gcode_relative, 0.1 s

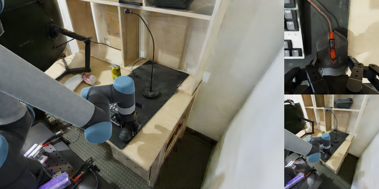R 413 -183 44, 0 0 -100, 4 -100 0, 59. Camera 105 -479 649, 62 43 -66, 58 -81 1

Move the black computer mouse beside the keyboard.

G91 G1 X-0.5 Y0.0 Z-1.3 A0.0 B0.0 C0.0 S34.1
